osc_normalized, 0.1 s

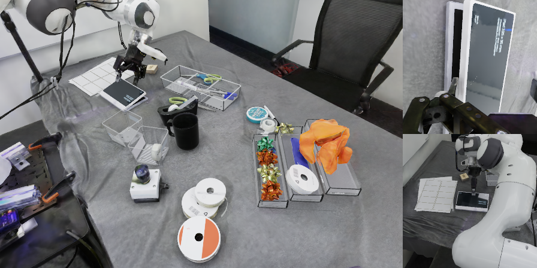R 516 235 57, -61 -18 -78, -75 -21 63, 88. Camera 266 -727 611, 39 62 -68, 82 -58 -6

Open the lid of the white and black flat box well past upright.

[0.031, 0.009, -0.006, 0.001, -0.009, -0.002, -1.00]
